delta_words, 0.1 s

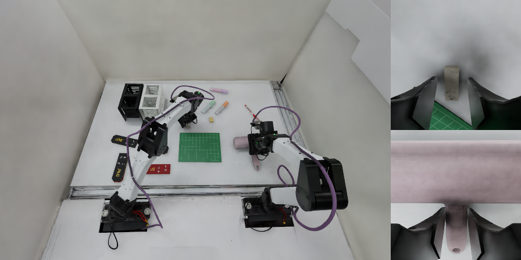R 302 829 379, -4 91 41, 100 0 9, 29. L -52 834 554, -30 91 30, 74 3 67, 41. Camera 852, 0 85 52, 100 0 0

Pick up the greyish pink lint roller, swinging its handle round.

R close 29 L left 1 up 3 near 1 ccw 1 open 1
